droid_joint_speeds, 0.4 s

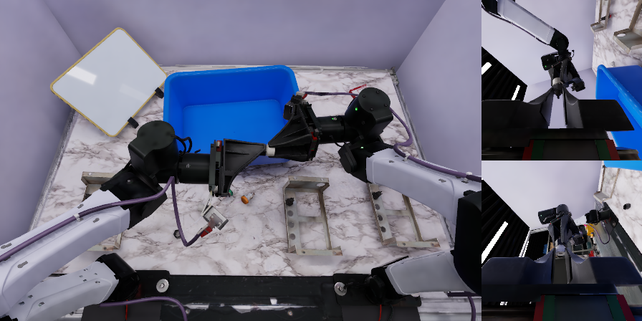R joints 20 90 47 50 -78 111, 241 -35 276, -13 99 3, -26 -1 -96, 23. L joints -37 66 38 22 52 112, 223 1 278, 2 -100 -8, 29 8 -95, 21. Camera -24 32 715, 47 0 -89, 1 -100 1

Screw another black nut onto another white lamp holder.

[0.00, 0.00, 0.00, -0.02, 0.01, -0.01, 1.00, -0.01, 0.01, 0.01, -0.01, 0.00, 0.00, 1.00]
